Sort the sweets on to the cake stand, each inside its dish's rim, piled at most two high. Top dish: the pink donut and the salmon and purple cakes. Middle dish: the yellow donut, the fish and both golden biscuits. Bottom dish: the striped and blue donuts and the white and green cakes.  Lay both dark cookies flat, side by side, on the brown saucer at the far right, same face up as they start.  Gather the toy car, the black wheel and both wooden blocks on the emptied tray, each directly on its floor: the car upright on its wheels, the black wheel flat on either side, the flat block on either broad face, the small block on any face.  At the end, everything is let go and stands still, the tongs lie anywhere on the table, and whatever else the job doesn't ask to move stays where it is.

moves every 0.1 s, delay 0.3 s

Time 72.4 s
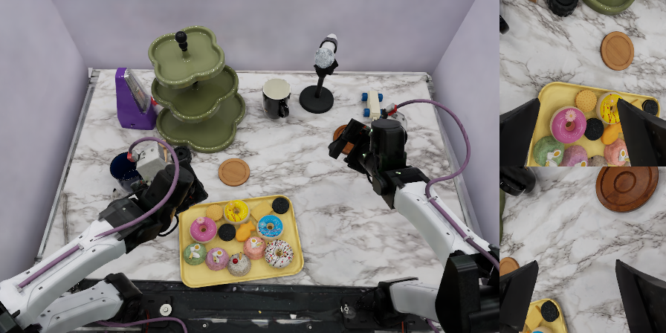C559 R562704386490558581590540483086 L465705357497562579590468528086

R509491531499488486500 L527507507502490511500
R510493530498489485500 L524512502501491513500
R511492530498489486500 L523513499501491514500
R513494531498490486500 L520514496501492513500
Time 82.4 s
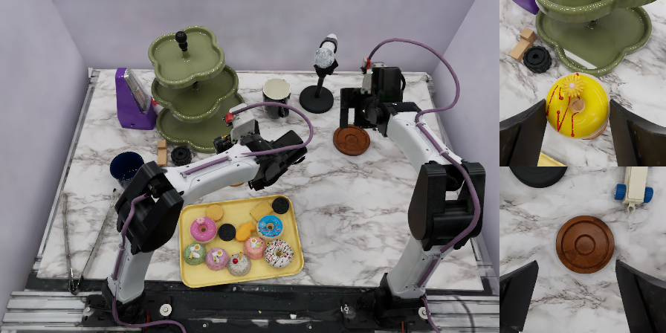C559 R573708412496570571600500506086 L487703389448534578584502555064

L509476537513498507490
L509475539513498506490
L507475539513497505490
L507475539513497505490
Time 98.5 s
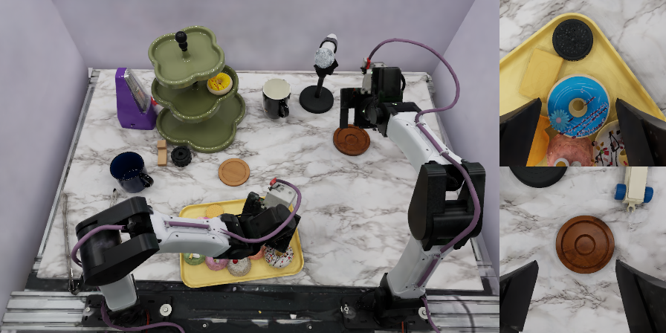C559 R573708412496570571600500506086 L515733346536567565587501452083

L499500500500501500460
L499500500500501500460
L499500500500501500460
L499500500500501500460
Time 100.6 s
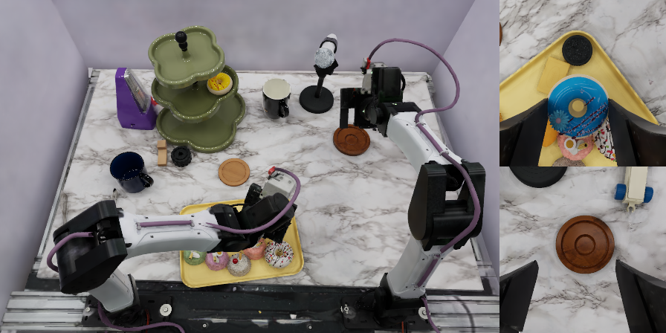C559 R573708412496570571600500506086 L513719347536566566587500451063

L470485523499503500490
L476488518
L475492516499503501490
L475495516498504501490
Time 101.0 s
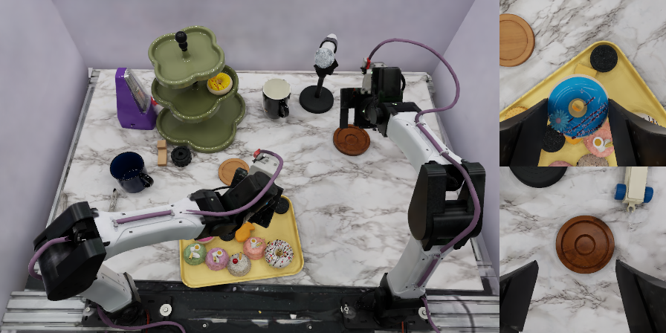C559 R573708412496570571600500506086 L505714355535566566588501453063

L468496520498504500490
L474495517499503500490
L476495516499504499490
L479495517500506499490
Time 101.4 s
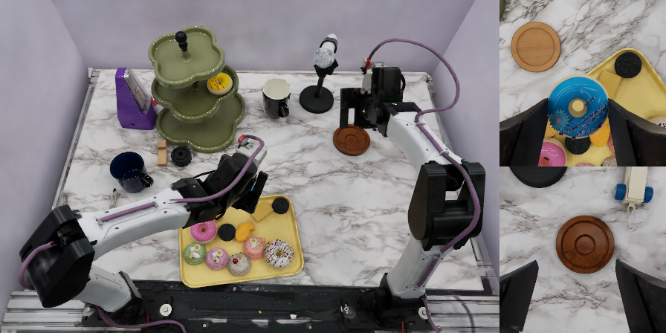C559 R573708412496570571600500506086 L496712362534567566589501454063

L472496522500505498490
L477495519501504498490
L481493519503505497490
L483492521505507495490
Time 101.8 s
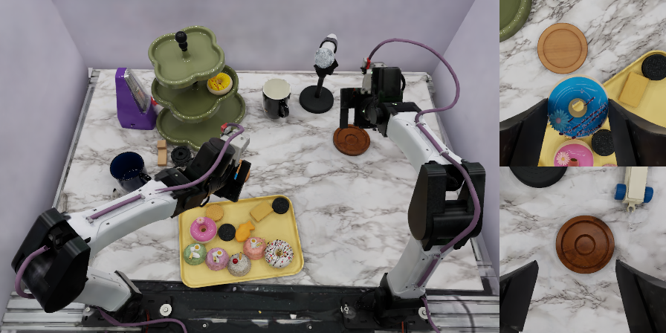C559 R573708412496570571600500506086 L486712369533568565589502454063

L477493527507507494490
L481491524507506494490
L484490524509508494490
L485490526511509493490
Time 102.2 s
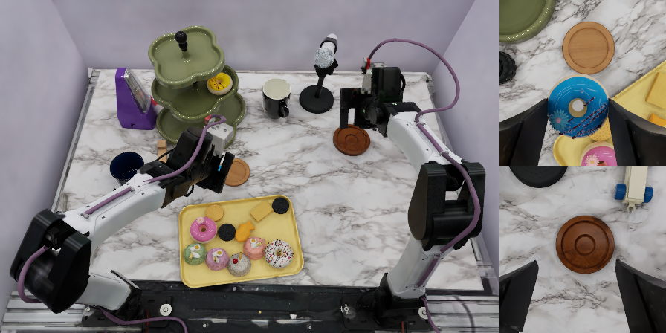C559 R573708412496570571600500506086 L476714375532569565589502454063

L479493530512510492490
L483494526510507493490
L486495527511509493490
L487497527512511493490
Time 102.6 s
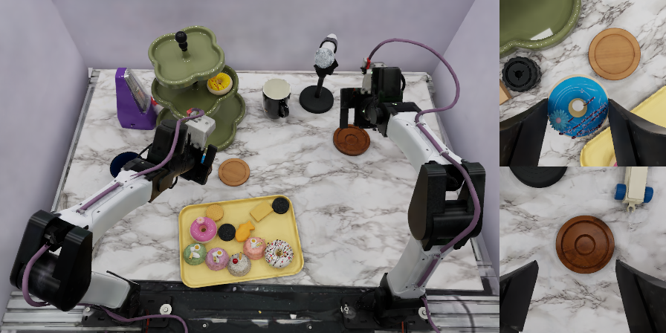C559 R573708412496570571600500506086 L465714383536564568588501453063

L480499531513511492490
L483497526511509493490
L486496526511510493490
L487494527513511493490
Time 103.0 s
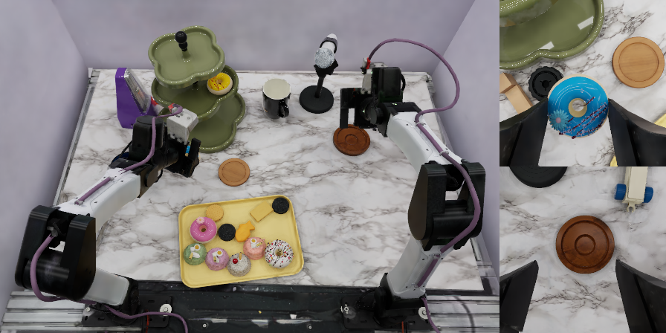C559 R573708412496570571600500506086 L458716389540558571587501450063

L480496531514511492490
L483495526511508494490
L487492526512509494490
L491487526513509495490
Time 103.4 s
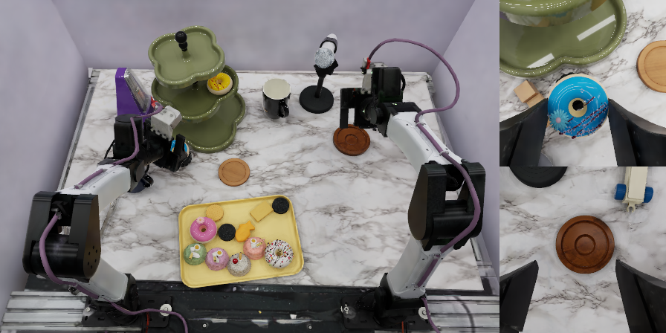C559 R573708412496570571600500506086 L450719396545552572585500447063

L491485528513509495490
L487487527512507496490
L492484523511507497490
L496484520510507497490
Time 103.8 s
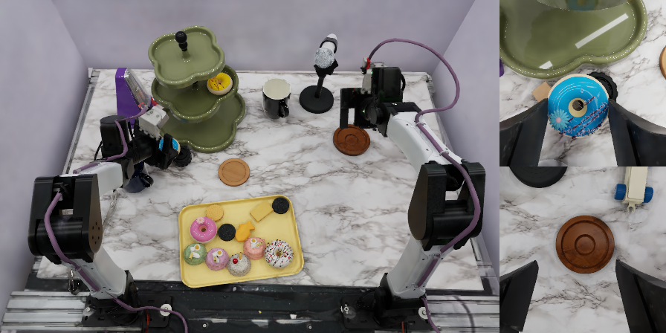C559 R573708412496570571600500506086 L443723401550547573583498444063

L497485518508506498490
L496487517507505498490
L496489516506505498490
L496489515506504498490
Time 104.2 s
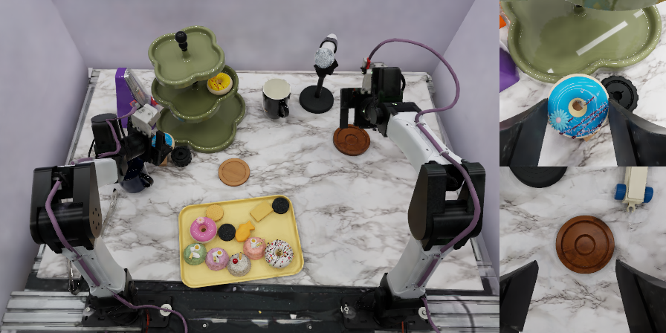C559 R573708412496570571600500506086 L439724405552543574582499443063

L495490514506504498490
L495491513505504498490
L497491512505504498490
L499491510504503498490
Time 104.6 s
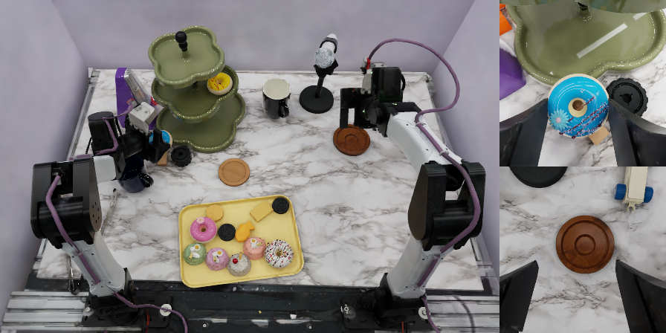C559 R573708412496570571600500506086 L438724407553541574581500442063

L501491508504503499490
L501491507503503499490
L501491507503503499490
L501491507503503499490
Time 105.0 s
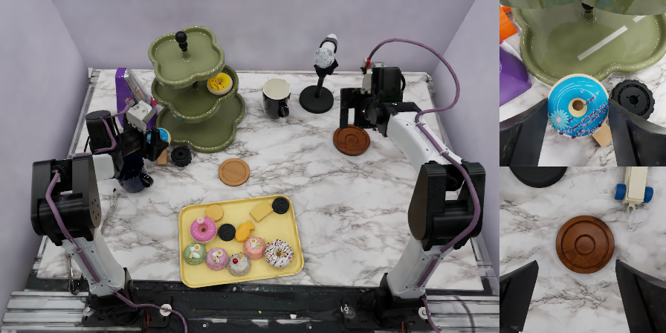C559 R573708412496570571600500506086 L436724408554540574581500441063

L501492506503503499490
L501494504502502499490
L501497501
hold
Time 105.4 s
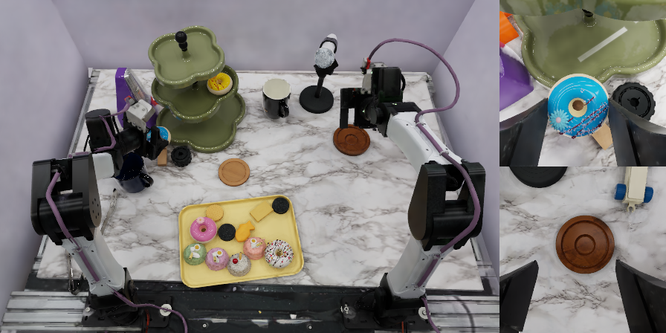C559 R573708412496570571600500506086 L437722410555538574580501440063

hold
hold
hold
L505502510
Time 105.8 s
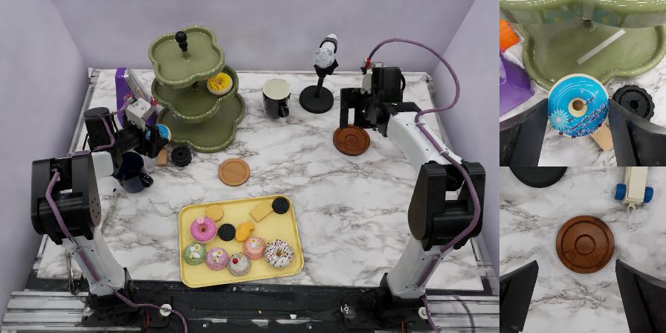C559 R573708412496570571600500506086 L437722410556538574579501439063

L511505518
L517507525
L520508525
L518505517
L514503516
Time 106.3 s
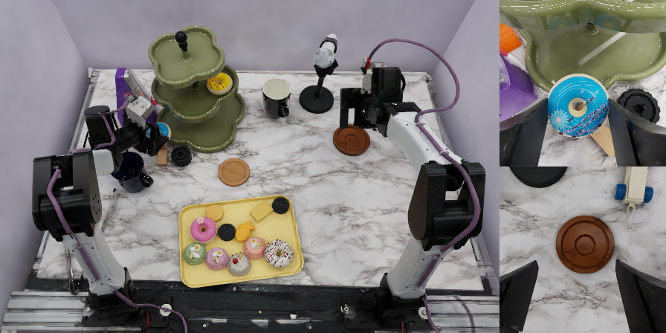C559 R573708412496570571600500506086 L437722413556537574579502439063

L511502515500497499490
L510503515500497499490
L511506512
L509507509499497499490
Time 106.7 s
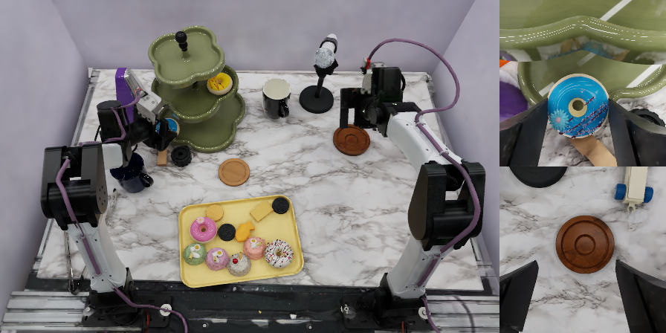C559 R573708412496570571600500506086 L442724418557537573578502438063

L508506508
L507504507
L507504505
L506506504
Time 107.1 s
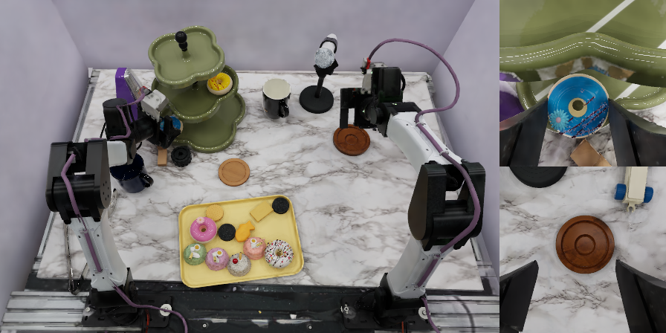C559 R573708412496570571600500506086 L444727422557537573579502438063

L506507504
L506507503
L505505502
L505503501
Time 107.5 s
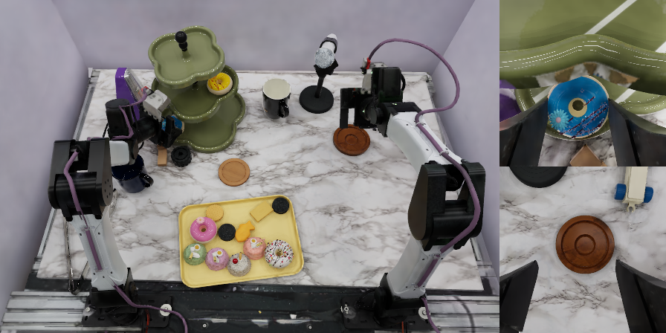C559 R573708412496570571600500506086 L444728423557536574579502438063

L504503501
L504503501
L504503501
L504502501
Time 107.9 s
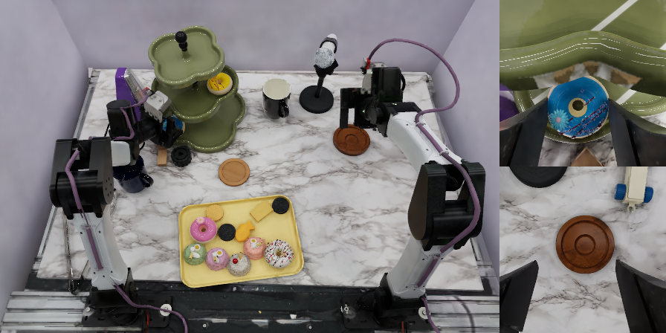C559 R573708412496570571600500506086 L445729423557536574579502438063

L503502500
hold
hold
hold
